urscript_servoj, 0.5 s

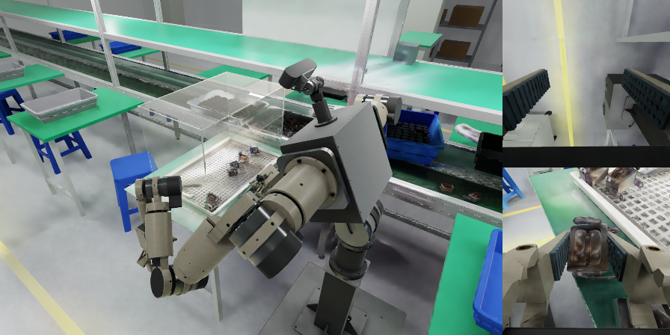R joints -69 101 85 -106 37 72 -65, 384 -50 28, 38 72 -58, 88 -47 0, 35. L joints -148 -72 118 -118 -39 133 -47, 371 455 91, -2 1 -100, 1 -100 -1, 75. Camera -255 806 923, 48 -67 -56, -81 -59 0
servoj([-1.2124, 1.7560, 1.4850, -1.8567, 0.6459, 1.2554, -1.1324]) # right
rq_move(138) # right
servoj([-2.5781, -1.2629, 2.0524, -2.0631, -0.6802, 2.3206, -0.8214]) # left
rq_move(1) # left

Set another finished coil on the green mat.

servoj([-1.2080, 1.7591, 1.4848, -1.8732, 0.6390, 1.2727, -1.1190]) # right
rq_move(87) # right
